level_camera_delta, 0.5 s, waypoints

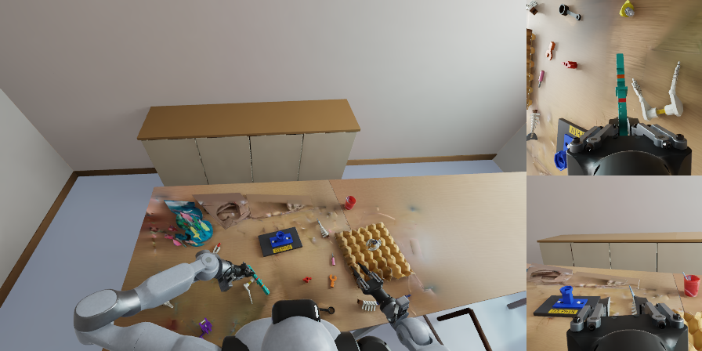R 377 1077 413, -38 23 90, 92 3 39, 36. L -72 1171 418, 55 81 19, -74 58 -35, 12. Camera 1290, -2 75 66, 100 2 0

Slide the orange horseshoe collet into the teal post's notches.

R500500500500500500499 L547462576552547502488
